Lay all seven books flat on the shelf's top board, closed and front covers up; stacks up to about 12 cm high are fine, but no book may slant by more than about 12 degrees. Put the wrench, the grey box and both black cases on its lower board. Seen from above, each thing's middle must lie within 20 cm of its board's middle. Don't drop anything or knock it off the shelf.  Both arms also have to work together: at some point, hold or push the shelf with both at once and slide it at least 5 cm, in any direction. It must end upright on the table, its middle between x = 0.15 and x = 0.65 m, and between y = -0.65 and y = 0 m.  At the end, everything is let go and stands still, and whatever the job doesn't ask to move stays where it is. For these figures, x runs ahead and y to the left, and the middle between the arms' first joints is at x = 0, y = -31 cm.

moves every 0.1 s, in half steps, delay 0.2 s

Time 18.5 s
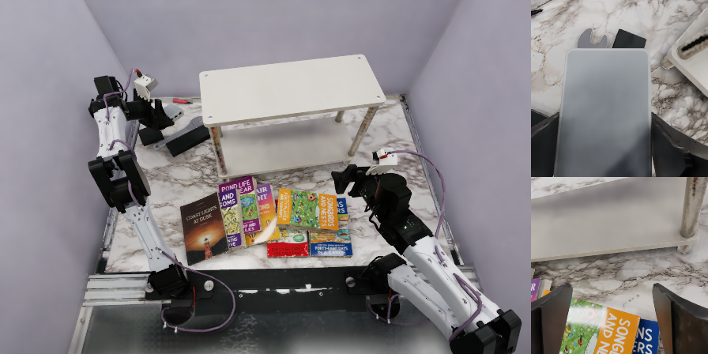C561 R560688361476526593596523518078 L414697418560553560578479440074

R534498550529504485500 L507460419497496505490
R549504557531508484500 L515472403492496502490
R536498544526504486500 L507476422493496503490
R539494544527504484500 L510474421495496504490
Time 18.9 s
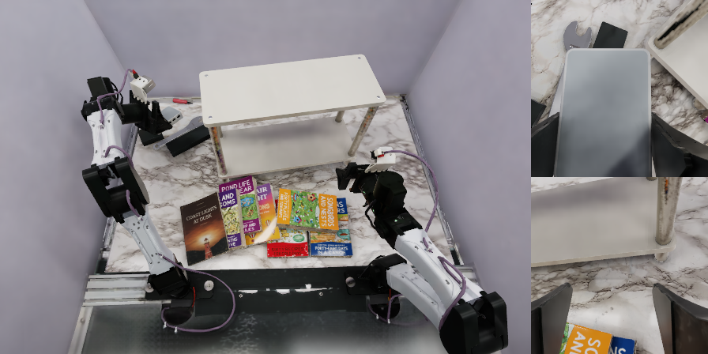C561 R566696368482524595598515514078 L416690408560553560578479441074

R543494544528504482500 L516480420495496504490
R559498549530508479500 L523490404491496504490
R545496541525506483500 L517490421493496503490
R522478526524500489500 L521490423494498506490
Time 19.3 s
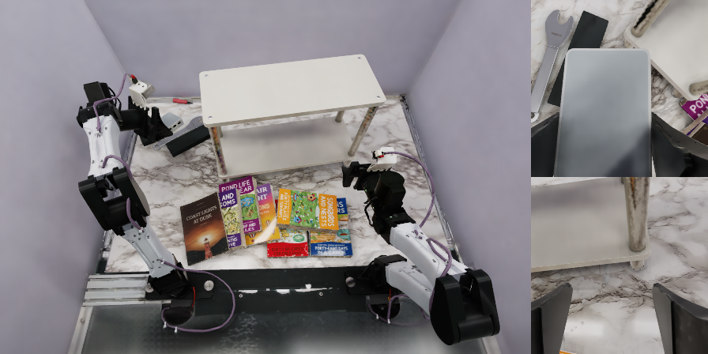C561 R574703375489522597599507509078 L420685398560554559578478441074

R502454515525496494500 L524498421494498506490
R496452510522496495500 L535510408491500504490
R498466506515496495500 L527510425492498505490
R500474504512498496500 L532508428494500506490
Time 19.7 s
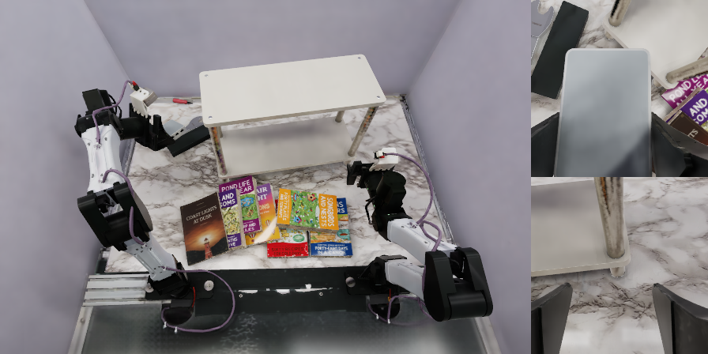C561 R578705378493518598600502507078 L424682387560555558578477441074

R499478502508498498500 L536516428493502507490
R499484502507498500500 L546526416491504506490
R500492500 L539522432491502506490
L539524432494504506490
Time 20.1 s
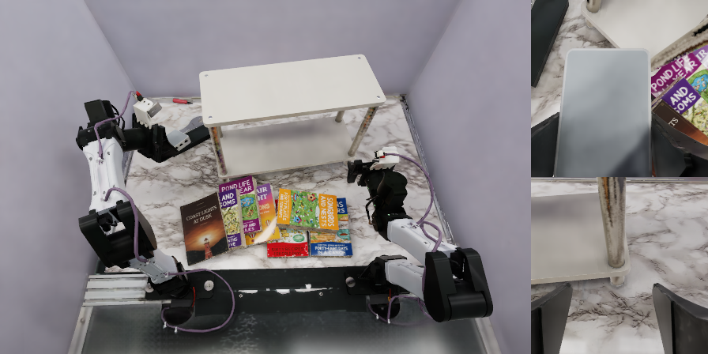C561 R578702379492513599600500508078 L429681377560556557577477441074

R501506498 L540530433493504507490
R501508498 L548542421491506506490
R501508498 L536534440493504507490
R500506500 L537534443496504507490
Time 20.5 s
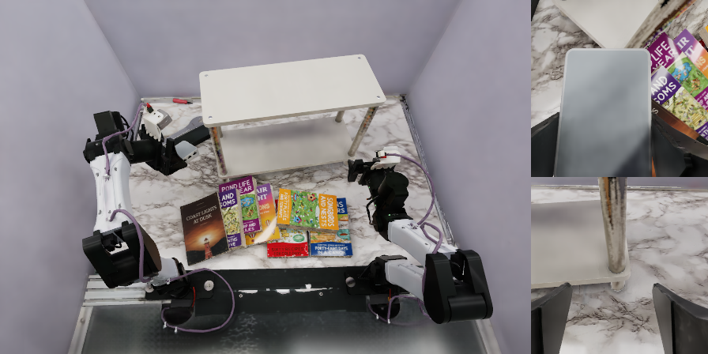C561 R578700379491511599600500509078 L437682367562557554575477438074

R500506500 L540542445495506508490
R500506500 L552556433493508507490
R500506500 L538544451495504508490
R500506500 L540542464499504509490
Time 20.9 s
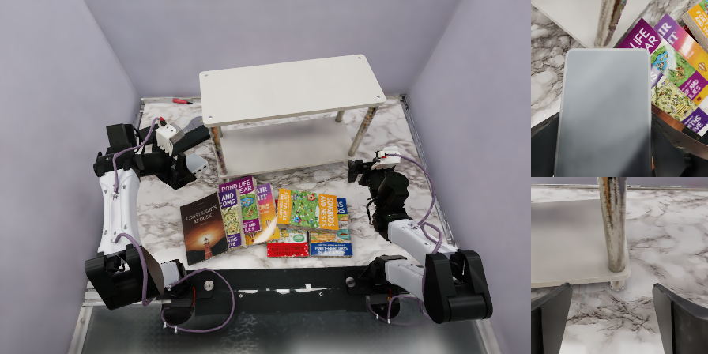C561 R578700379491511599600500509078 L445685357564559550572478434074

R500506500 L544544471501506510490
R500504500 L556558467500510512490
L542548475501506510490
L543538496505504510490
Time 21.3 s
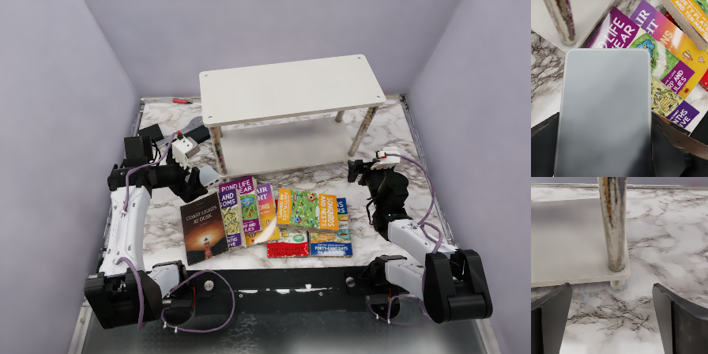C561 R578701379491511599600500509078 L454689350566560544566480428074

L551532516510504511490
L568536524513506513490
L551532521511502509490
L546524536512494508490
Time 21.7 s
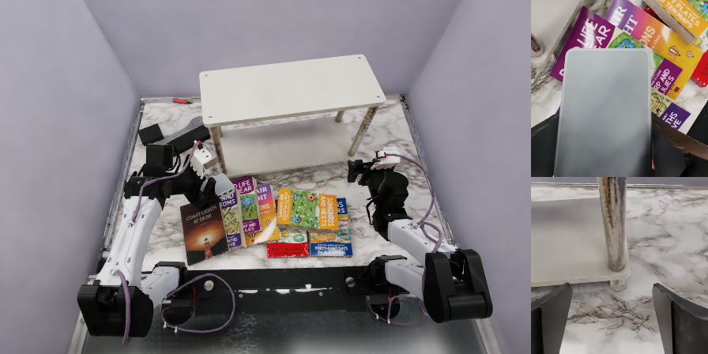C561 R578701379491511599600500509078 L464693346569561539559484421074

L546516551513488506490
L564514560516490505490
L552516549513492506490
L548508559515486502490
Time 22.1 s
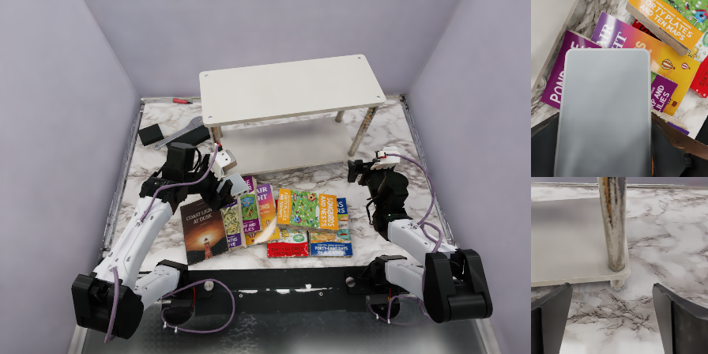C561 R578701379491511599600500509078 L474694348570561538554489417074

L551500566518484502490
L567494573520484498490
L556490564517486499490
L556476571522482495490
